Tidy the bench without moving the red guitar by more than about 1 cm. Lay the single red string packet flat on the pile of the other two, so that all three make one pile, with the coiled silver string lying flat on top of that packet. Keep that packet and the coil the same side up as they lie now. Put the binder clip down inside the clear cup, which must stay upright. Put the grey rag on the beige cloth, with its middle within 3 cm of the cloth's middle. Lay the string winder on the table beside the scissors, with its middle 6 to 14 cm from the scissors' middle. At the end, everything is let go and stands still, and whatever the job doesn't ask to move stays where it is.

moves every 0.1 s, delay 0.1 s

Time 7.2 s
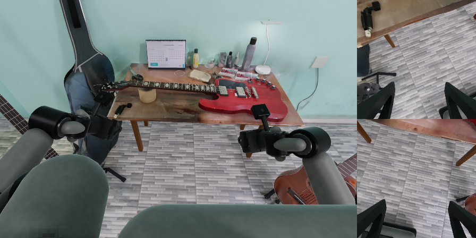C546 R561627348488577563598499519072e587605246 L440624357525576560592500461059e418582247

R498491500
R500493501
R500496501 L498499501
R500498500
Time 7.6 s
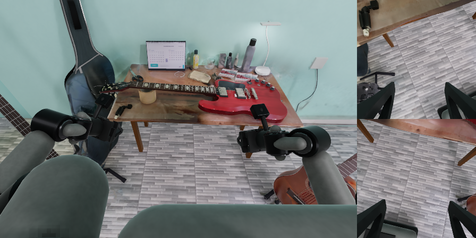C546 R563626347488577563598500519072e588604245 L443624358526576559592500460059e419581247

R500498500
R500498500
R500498500
R500498500
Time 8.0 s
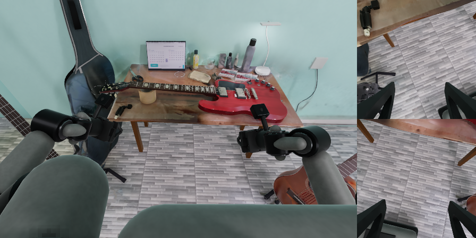C546 R563626347487577563598500519072e588604245 L443625358526576559592500460059e419581247

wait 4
B505499499
B510499499
B514498500
B518498500
B519498500
B519497500
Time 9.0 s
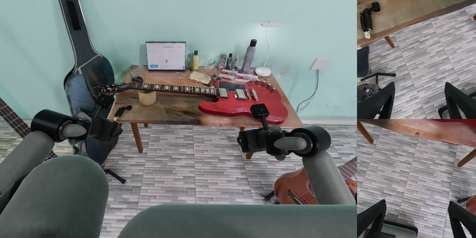C546 R560626347488577563598500519072e585605244 L440625357526576559592500460059e416581247

B519497500
B519497500
B519497500
B519497500
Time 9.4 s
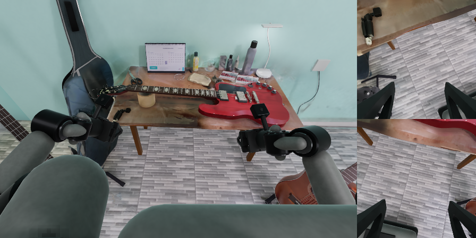C545 R561623354488577563598500519072e585602251 L441623364526576559591500460059e417579254

B519497500
B518497500
B518497500
B518497500
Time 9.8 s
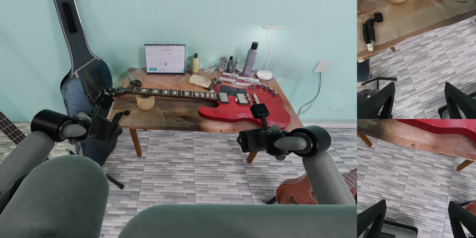C546 R561623349488577563598500519072e585601247 L441622360526576559591500459059e417578250

B519497500
B519497500
B519497500
B519497500
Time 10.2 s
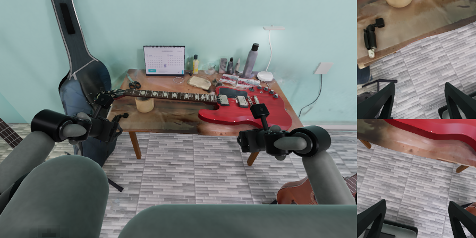C546 R561623349487577563598500519072e586601247 L441622359526576559592500460059e417578249

B519498500
B519498500
B519497500
B519497500
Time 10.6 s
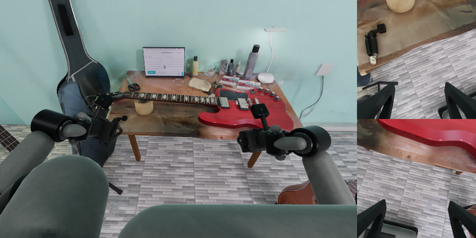C546 R564628347488577563598500518072e587606244 L444627359527576559591500458059e418583249

B518497500
B518497500
B518497500
B519497500
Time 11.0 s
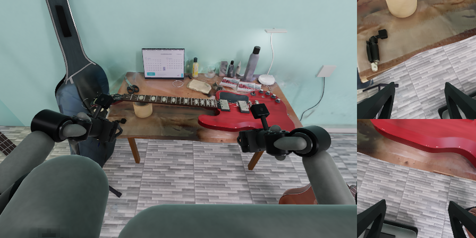C545 R561623351487577563598500520072e587601249 L441622360525576559592500461059e418578250

B519497500
B519497500
B519497500
B519497500
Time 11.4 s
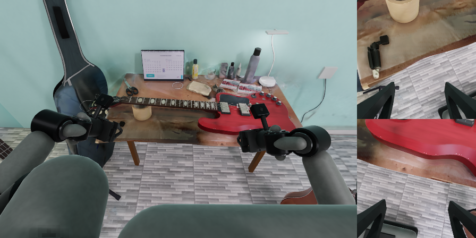C547 R563627346487577563598500520072e589606244 L442627354525576559592500461059e420583244

B519497500
B519497500
B519497500
B519497500
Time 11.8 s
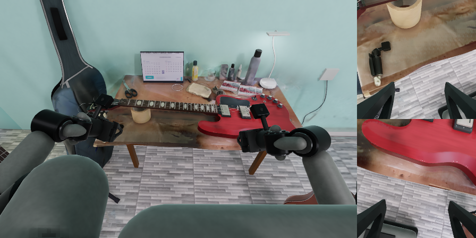C547 R559628351487577563598500520072e585606248 L439627360525576559592500461059e416583249

B519497500
B519497500
B518497500
B518498500
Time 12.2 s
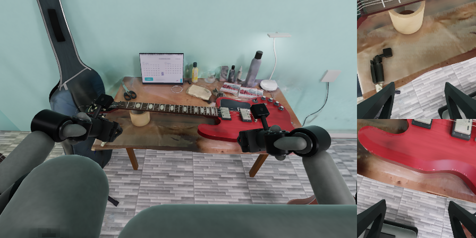C546 R561628345488577563598500519072e585606242 L440627355526576559591500460059e416583245

B518498500
B519498500
B519497500
B514497500
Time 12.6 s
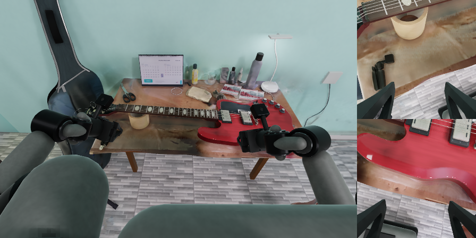C546 R563622347488577563598500519072e587600244 L442621357526576559592500460059e418577247

B509498500
hold
hold
hold
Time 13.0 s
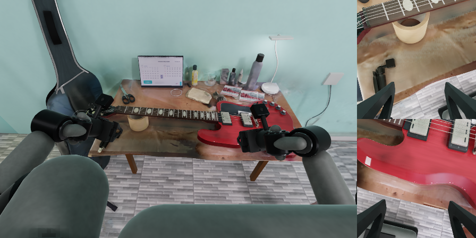C546 R562627346488577563598500519072e587606244 L442626357526576559592500460059e418582247

hold
L491508503498497500500
L483518507496495501500
L476522511495493502500
L475519515495493503500
L477515515496494502500
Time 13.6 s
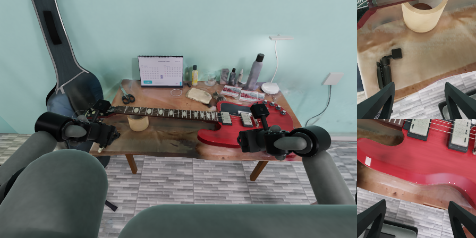C546 R562627346488577563598500519072e587606244 L435636358521581554594499466059e418582250

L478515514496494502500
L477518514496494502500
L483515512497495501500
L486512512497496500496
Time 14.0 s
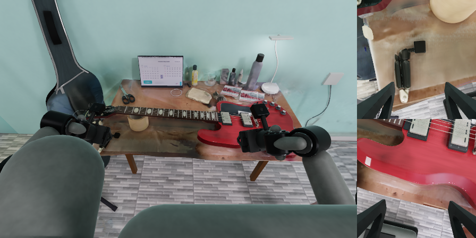C546 R562627346488577563598500519072e587606244 L425645362513586550597500475059e420581258

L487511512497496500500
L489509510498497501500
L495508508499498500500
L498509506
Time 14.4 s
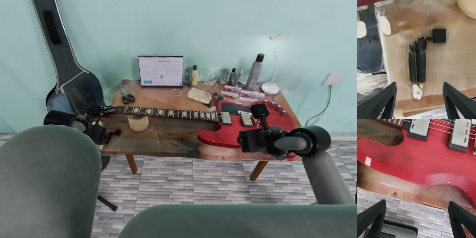C546 R562627346488577563598500519072e587606244 L419650365508588547598501481055e422581263

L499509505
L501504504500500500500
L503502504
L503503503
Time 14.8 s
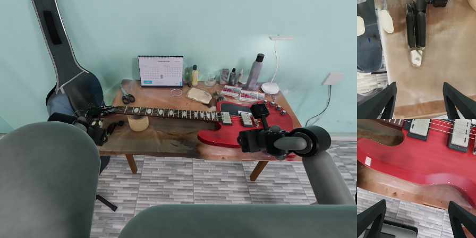C546 R562627346488577563598500519072e587606244 L418654366508588546598500481055e423582265

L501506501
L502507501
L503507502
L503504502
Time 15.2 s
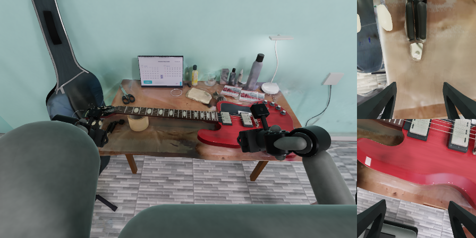C546 R562627346488577563598500519072e587606244 L417657366507588546598501482055e424583266

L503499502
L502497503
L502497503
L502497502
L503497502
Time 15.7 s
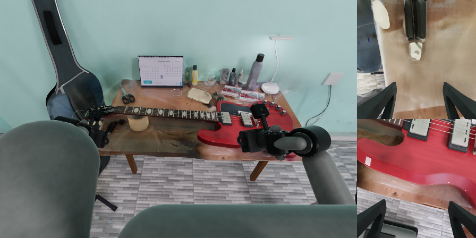C546 R562627346488577563598500519072e587606244 L418658366508588546598501482055e425583266

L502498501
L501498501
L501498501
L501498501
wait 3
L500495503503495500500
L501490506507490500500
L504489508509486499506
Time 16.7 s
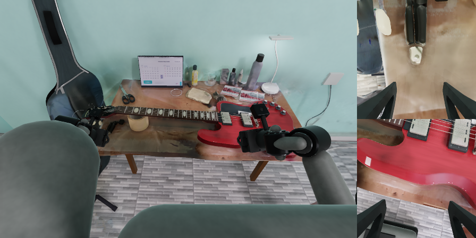C546 R562627346488577563598500519072e587606244 L418655368506586550599502485055e426585266

L506496504508485498506
L507500505508485498505
L507501509509485499500
L507501511509486499500
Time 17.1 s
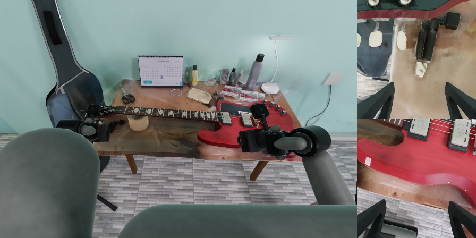C546 R562627346488577563598500519072e587606244 L418652372494579560600503506060e432592264

L506501511509487499500
L502505509506491499500
L499509506503494499500e523511506
L497508502500496500500e519509505
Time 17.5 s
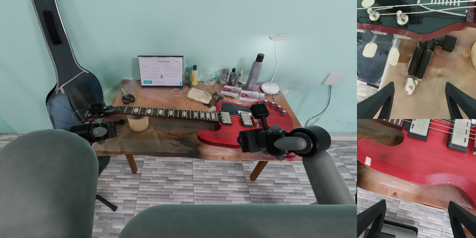C546 R562627346488577563598500519072e587606244 L421653377486572568598501520061e440598265

L501505503
L501507502
L498507503
L500506504
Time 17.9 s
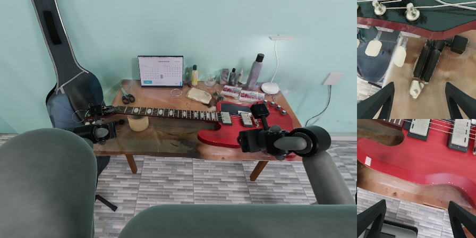C546 R562627346488577563598500519072e587606244 L419655378484572567597500523061e445600267

L501505505e510502505
L501504503e511503504
L502502501
hold
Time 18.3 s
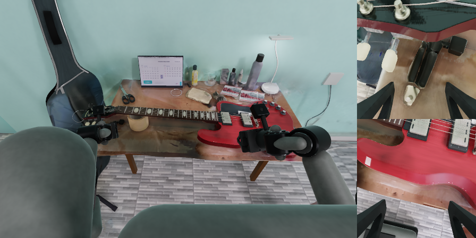C546 R562627346488577563598500519072e587606244 L420657380485572568598500522061e448601269

L497499499
L497499499
L498499499
hold
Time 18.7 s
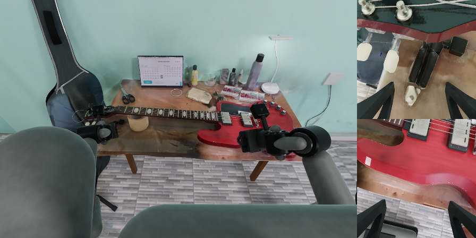C546 R562627346488577563598500519072e587606244 L420657380484572568597500522061e448600269

hold
L499504503500502500496
L499509507500503500500
L498509509501504501490
L501507512501505500493
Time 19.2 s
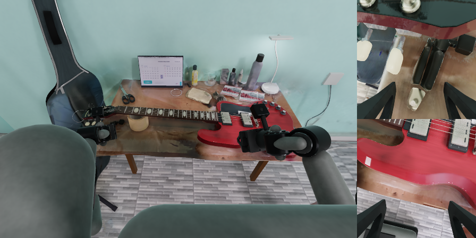C546 R562627346488577563598500519072e587606244 L419660381486572568598500521055e447599271

L501503508501503500490
L502500503500501500490
L503501499499501500490
L502501499499501501490
